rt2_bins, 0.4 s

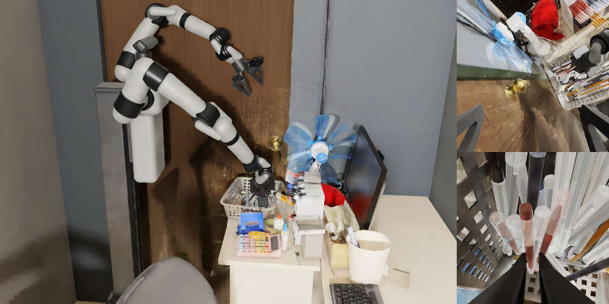R 457 79 47, 17 53 -83, -98 1 -19, 11. L 399 144 493, 56 -1 -83, -52 -78 -34, 89. Camera 497 -1751 909, -10 93 -34, 99 11 0

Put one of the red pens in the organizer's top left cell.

0 128 129 126 128 128 128 218 128 128 128 128 128 128 2
